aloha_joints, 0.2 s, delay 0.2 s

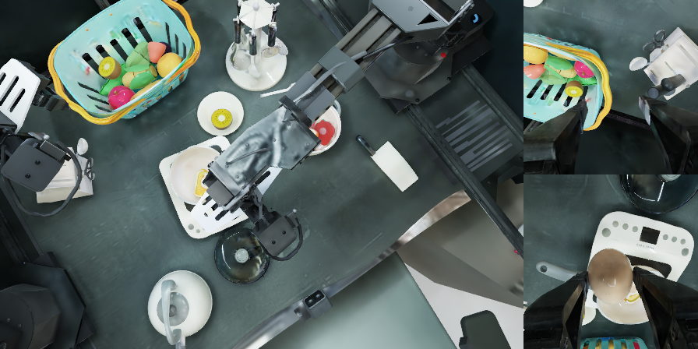R joints 9 26 -13 -2 76 -88, -46 2 114, 1 1 -100, -10 99 1, 41. L joints 33 -11 17 1 69 106, 198 174 219, 13 -22 -97, -24 94 -25, 53. Camera -123 13 716, 13 -10 -99, -58 -81 1
[0.582, -0.198, 0.302, 0.020, 1.212, 1.855, 0.85, 0.158, 0.447, -0.221, -0.036, 1.327, -1.529, 0.66]

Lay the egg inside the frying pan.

[0.554, -0.215, 0.310, 0.028, 1.246, 1.832, 0.87, -0.013, 0.667, -0.616, -0.036, 1.511, -1.104, 0.41]
